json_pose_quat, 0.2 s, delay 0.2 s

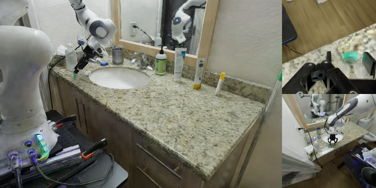R 368 364 48, -58 34 -74, 49 87 1, 56. Camera -88 -580 388, 66 61 -45, 68 -73 2
{"arm": {"position": [0.368, 0.364, 0.048], "rotation": [0.350, -0.236, -0.901, -0.098], "gripper": 0.056}}

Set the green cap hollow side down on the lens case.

{"arm": {"position": [0.370, 0.373, 0.044], "rotation": [0.368, -0.240, -0.893, -0.096]}}
